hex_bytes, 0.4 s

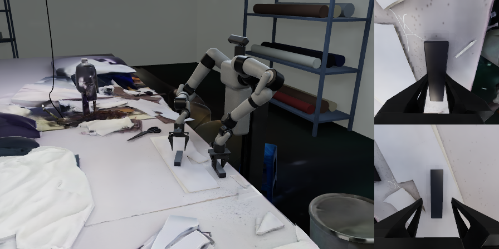R -45 748 1675, -3 95 -32, -100 -1 6, 64. L 159 797 1553, -1 100 -1, 98 1 21, 35. Camera 822, 0 34 94, 100 0 0

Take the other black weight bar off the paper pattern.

7F27FF8987F580B80C4947ED7E47F38068067F660F
